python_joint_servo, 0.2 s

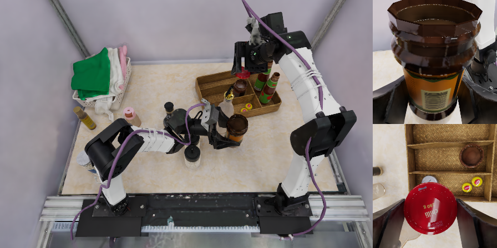R joints 14 109 121 -62 -9 10, 446 -164 267, 55 31 -77, 20 -95 -24, 66. L joints -49 106 49 72 51 -11, 203 -127 219, -18 -97 17, -98 18 1, 61. Camera -110 22 860, 49 3 -87, 0 -100 -4
right.servo_j([0.240, 1.910, 2.107, -1.080, -0.162, 0.170])
right.gripper.move(0.066)
left.servo_j([-0.855, 1.858, 0.864, 1.253, 0.890, -0.199])
left.gripper.move(0.061)

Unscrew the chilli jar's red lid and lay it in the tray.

right.servo_j([0.224, 2.039, 1.990, -1.030, -0.175, 0.212])
right.gripper.move(0.050)
left.servo_j([-0.856, 1.862, 0.862, 1.241, 0.878, -0.199])
left.gripper.move(0.047)
